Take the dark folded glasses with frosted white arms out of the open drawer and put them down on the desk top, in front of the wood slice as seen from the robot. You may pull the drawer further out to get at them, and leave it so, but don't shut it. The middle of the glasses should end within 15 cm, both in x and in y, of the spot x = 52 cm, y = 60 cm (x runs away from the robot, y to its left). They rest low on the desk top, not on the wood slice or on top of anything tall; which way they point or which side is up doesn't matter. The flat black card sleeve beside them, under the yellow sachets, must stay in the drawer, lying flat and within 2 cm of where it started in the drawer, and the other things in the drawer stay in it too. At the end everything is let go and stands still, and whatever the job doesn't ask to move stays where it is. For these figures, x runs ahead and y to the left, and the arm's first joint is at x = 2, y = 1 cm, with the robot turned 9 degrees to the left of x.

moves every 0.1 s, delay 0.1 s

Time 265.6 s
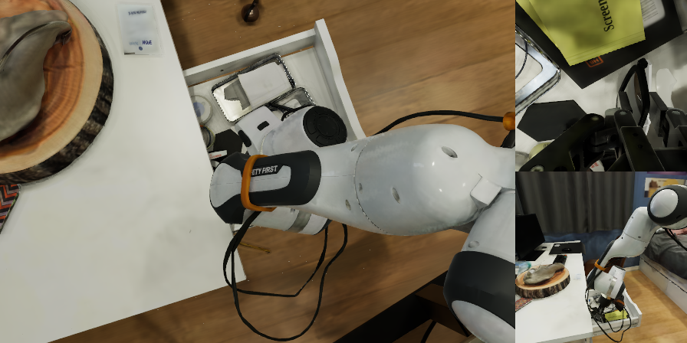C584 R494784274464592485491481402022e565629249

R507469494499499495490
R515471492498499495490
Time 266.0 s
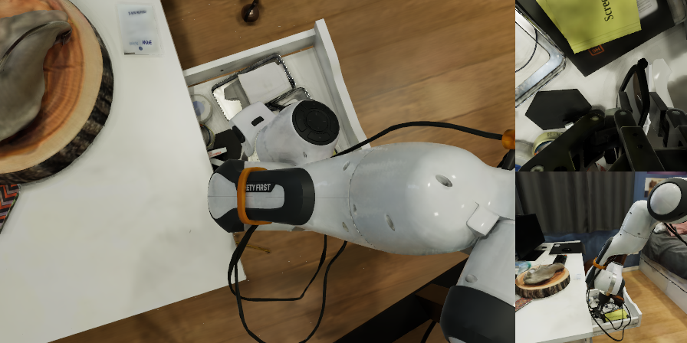C584 R495779274470594486490482402022e563624244

R539476492
R546475493
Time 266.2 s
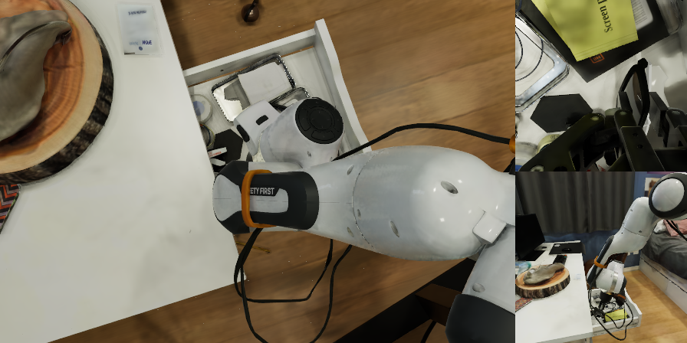C584 R498778274471595486490482402022e563622243

R551473496
R551466497
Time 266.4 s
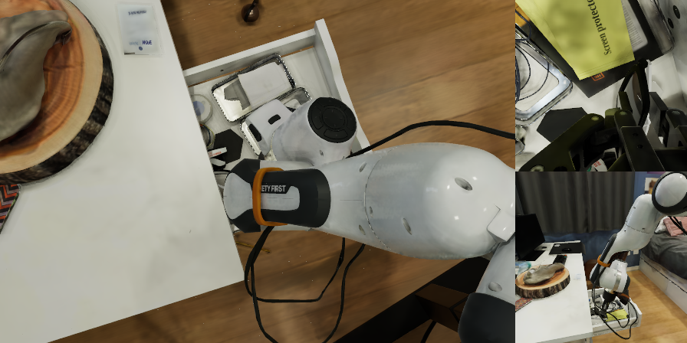C584 R505776275473595485489482402022e566619243

R548460496499499503490
R533444494499499505490
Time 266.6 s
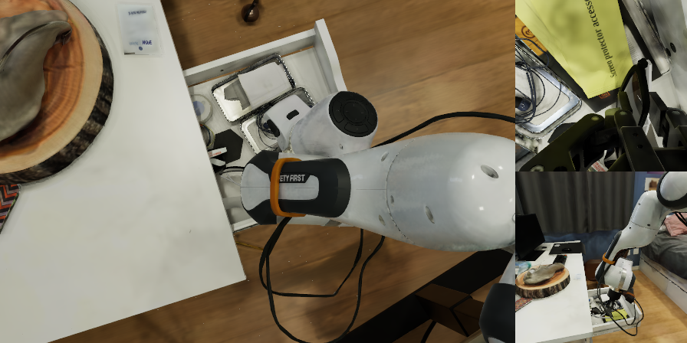C584 R512774276474595485488481402022e570616245

R519430490499498507490
R507419487499498509490
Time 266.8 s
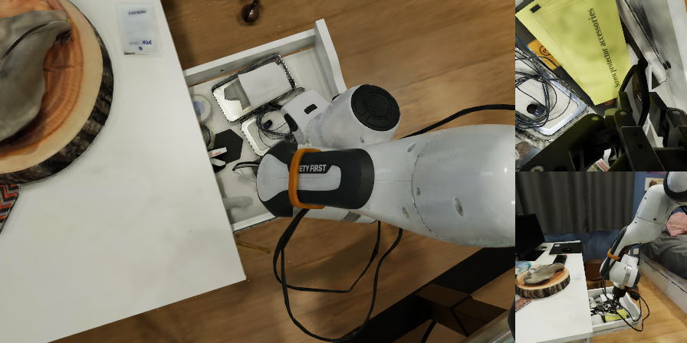C584 R517769277473595485488482402022e574611244

R501414485499498509490
R501420485499498508490
